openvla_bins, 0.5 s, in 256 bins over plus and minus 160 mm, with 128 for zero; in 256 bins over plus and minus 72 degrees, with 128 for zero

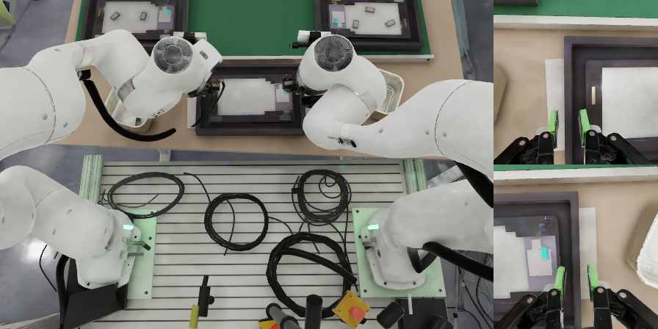R 157 -202 1013, 0 0 100, 100 -2 0, 24. L -135 -196 1015, -1 0 100, 100 -1 1, 24. Camera 973, 0 -31 -95

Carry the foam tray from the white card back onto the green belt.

128 133 144 128 128 128 76 127 134 145 128 128 128 77
